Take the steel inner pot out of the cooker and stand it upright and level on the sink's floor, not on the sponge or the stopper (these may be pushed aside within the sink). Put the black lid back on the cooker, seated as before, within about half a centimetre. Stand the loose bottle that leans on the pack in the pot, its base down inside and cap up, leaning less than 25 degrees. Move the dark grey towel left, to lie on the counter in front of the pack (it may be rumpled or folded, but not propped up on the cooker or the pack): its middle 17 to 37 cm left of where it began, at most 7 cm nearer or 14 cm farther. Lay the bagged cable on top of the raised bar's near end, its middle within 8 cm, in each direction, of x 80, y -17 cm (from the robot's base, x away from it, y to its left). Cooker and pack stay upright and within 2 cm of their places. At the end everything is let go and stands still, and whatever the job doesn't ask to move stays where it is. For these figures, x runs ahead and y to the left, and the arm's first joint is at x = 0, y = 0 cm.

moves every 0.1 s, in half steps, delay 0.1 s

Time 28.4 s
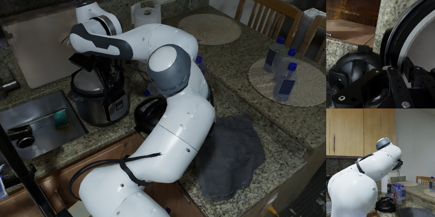C545 R444685464511599488431516570012e512606379

R502364498533500528489
R507352493536500527489
R514348492536502527489
R516348493536502527490
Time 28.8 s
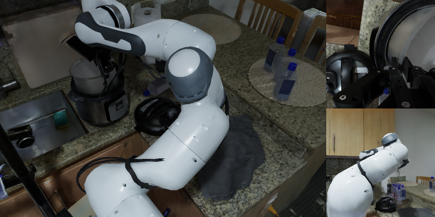C545 R441667465494600501430495571010e522603372

R505360495534502524490
R492370499534500524490
R461410501525494517490
R432440506520490514490
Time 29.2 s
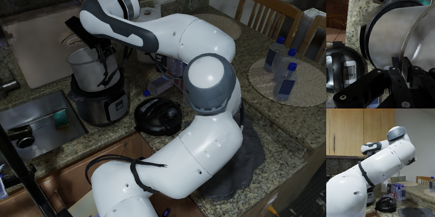C545 R441647465482597515431476569009e529600363

R425466509514488511490
R416482513511486508490
R415488519509486506490
R414492527509486504490
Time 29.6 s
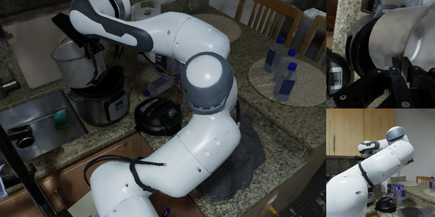C545 R429644463476596517428471563009e527599365

R437488531509490504490
R437486535510488502490
R434486537510488502490
R426486539510486502490
